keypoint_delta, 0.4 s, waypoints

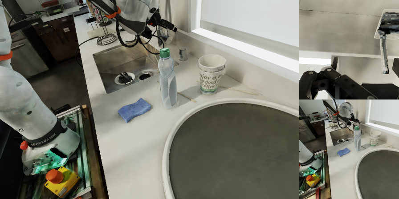R 75 290 871, 69 63 35, -47 2 88, 87. Camera 415, -12 67 73, 98 18 0

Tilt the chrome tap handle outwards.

R502506504498506502489501507
